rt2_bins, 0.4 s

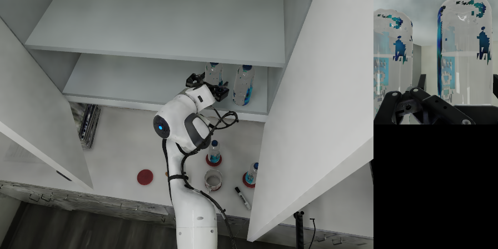R 779 -33 646, 80 -48 -35, 51 86 0, 88. Camera 148 -2 1408, 49 8 -87, 4 -100 -7

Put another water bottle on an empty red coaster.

0 129 128 128 128 128 128 1
